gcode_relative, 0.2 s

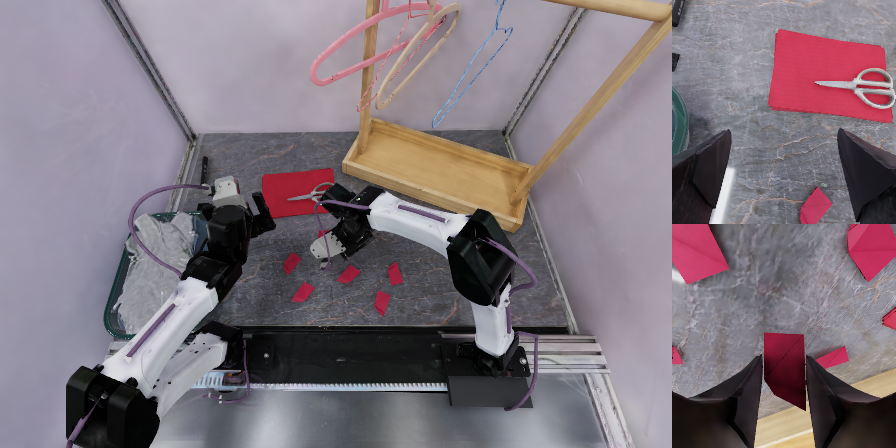R 304 2 71, 12 15 -98, 75 63 19, 33. L 313 274 182, 92 14 -36, 21 -97 14, 84. Camera -99 27 857, 49 4 -87, 3 -100 -3

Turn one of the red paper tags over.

T1 G91 G1 X5.2 Y-1.9 Z-12.0 A-14.2 B-6.4 C8.9 S27.2
